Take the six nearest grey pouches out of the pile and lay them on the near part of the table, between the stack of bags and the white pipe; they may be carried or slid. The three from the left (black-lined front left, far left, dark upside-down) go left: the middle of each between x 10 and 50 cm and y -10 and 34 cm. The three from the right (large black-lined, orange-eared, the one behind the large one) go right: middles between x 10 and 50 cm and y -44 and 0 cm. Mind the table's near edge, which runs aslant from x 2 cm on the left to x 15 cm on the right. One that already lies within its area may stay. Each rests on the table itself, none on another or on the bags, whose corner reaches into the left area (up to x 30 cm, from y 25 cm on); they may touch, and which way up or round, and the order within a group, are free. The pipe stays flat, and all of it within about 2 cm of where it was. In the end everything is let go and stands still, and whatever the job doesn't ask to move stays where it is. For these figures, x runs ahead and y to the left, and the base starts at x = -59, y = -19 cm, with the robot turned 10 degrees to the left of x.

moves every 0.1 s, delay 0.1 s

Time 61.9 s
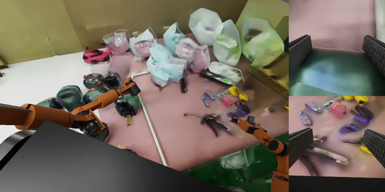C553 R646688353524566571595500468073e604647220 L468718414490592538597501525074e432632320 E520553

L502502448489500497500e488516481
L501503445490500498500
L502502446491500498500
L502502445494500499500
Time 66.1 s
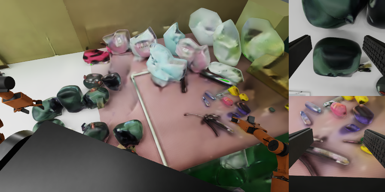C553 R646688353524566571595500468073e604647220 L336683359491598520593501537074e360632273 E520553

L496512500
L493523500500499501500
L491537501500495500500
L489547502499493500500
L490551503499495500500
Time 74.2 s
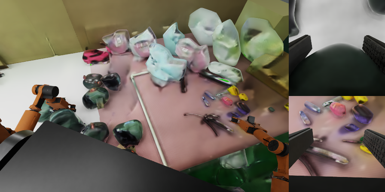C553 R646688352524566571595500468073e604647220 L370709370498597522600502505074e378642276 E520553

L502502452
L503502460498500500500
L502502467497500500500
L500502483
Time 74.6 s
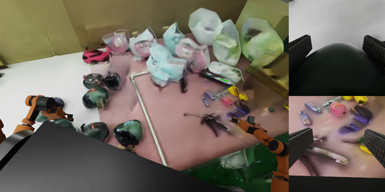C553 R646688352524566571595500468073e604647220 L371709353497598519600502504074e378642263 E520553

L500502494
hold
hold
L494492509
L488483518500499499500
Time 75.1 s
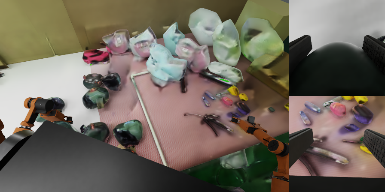C553 R646688352524566571595500468073e604647220 L371709352498598518600501505074e376642264 E520553

L477472532502497499500
L468466541503495500500
L461466547503492501500
L458469548502489500500
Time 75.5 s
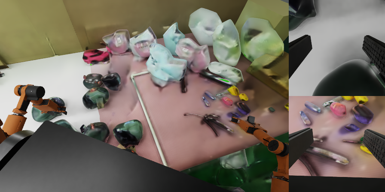C553 R646688352524566571595500468073e604647220 L358696368496598520599501512074e370637278 E520553

L456473549501488500500
L455476549500487500500
L454480549500487500500
L455484550501488500500
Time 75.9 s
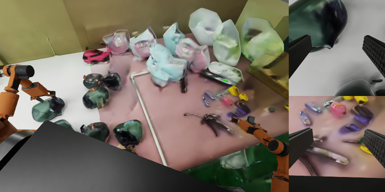C553 R646688352524566571595500468073e604647220 L339687387493598519595501531074e364627299 E520553

L465489540501492500500
L475493529500495500500
L488496514
L498498505
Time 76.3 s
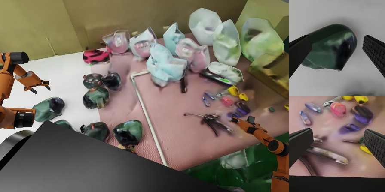C553 R646688352524566571595500468073e604647220 L327683400491598519592501540074e360618312 E520553

hold
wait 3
L497510504502500501500
L494520508504500502500
L491534513508500504500
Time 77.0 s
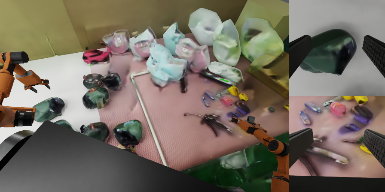C553 R646688352524566571595500468073e604647220 L326687402490597522592501540074e362619312 E520553

L488543518511500505500
L488547519512500505500
L489546521512501505500
L491545520510501505500
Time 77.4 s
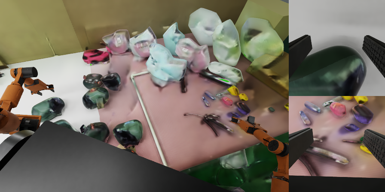C553 R646688352524566571595500468073e604647220 L321705411483590539592501539074e366624308 E520553

L492541520509500504500
L497529508505500502500
L500518495
L502509485499500500500
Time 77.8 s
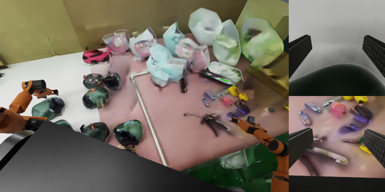C553 R646688352524566571595500468073e604647220 L319718414479587546592501539074e369627308 E520553

L504504479497500499500
L505502475495500498500
L506502473493500497500
L506502461491500496500
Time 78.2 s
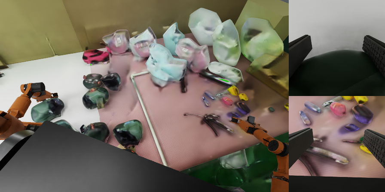C553 R646688352524566571595500468073e604647220 L321719404482590540592501539074e368630301 E520553

L505501452490500496500
L504502447490500496500
L505502446490500496500
L504502446492499497500
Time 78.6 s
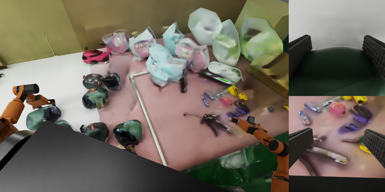C553 R646688352524566571595500468073e604647220 L324719384488596526592501538074e366632291 E520553

L504502447494500498500
L504503446496500498500
L504502446
L504503446
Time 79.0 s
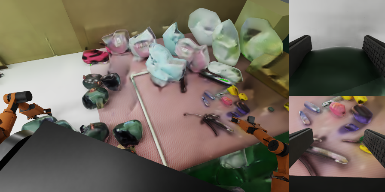C553 R646688352524566571595500468073e604647220 L326719362490597521592501539074e366635274 E520553

L504503446
L502502457
L501502467
L501502483
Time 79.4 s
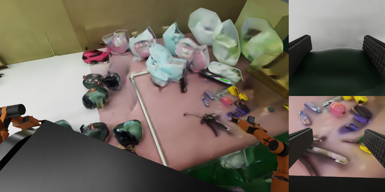C553 R646688352524566571595500468073e604647220 L327719345490597521592501539074e368637259 E520553

L501502495
hold
hold
L498487503499500500500
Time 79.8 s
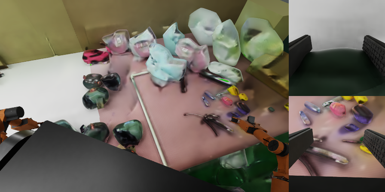C553 R646688352524566571595500468073e604647220 L327719343490597521592501539074e368637257 E520553

L497474506
L495453510498502500500
L496439510497503499500
L495431511496505499500
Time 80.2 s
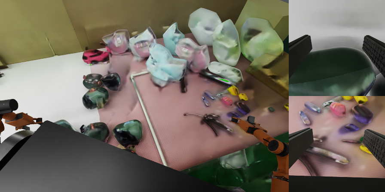C553 R646688352524566571595500468073e604647220 L326702346492598517593501537074e361632262 E520553

L496430510494506498500
L496431511494506498500
L496432511495505499500
L496448510496504499500
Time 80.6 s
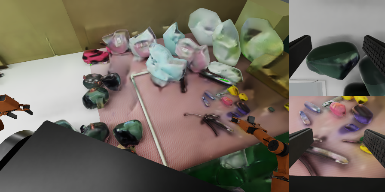C553 R646688352524566571595500468073e604647220 L325673349496600509596502529074e349623274 E520553

L496463511497503499500
L498482506
L499494503
hold
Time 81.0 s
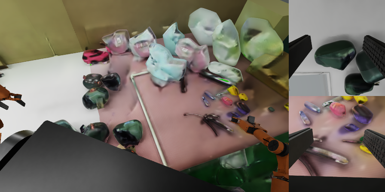C553 R646688352524566571595500468073e604647220 L324663353496600507596502527074e344616282 E520553

hold
hold
hold
hold
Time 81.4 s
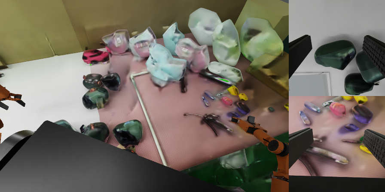C553 R646688352524566571595500468073e604647220 L324663353496600507596502527074e344616282 E520553

hold
hold
hold
hold
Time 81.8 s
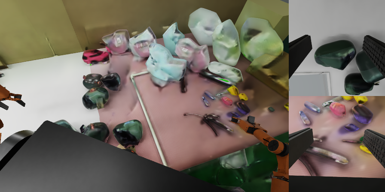C553 R646688352524566571595500468073e604647220 L324663353496600507596502527074e344616282 E520553

hold
hold
hold
hold
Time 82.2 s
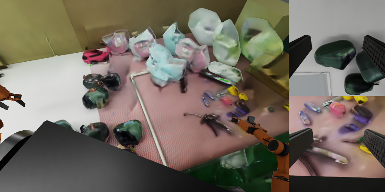C553 R646688352524566571595500468073e604647220 L324663353496600507596502527074e344616282 E520553

done
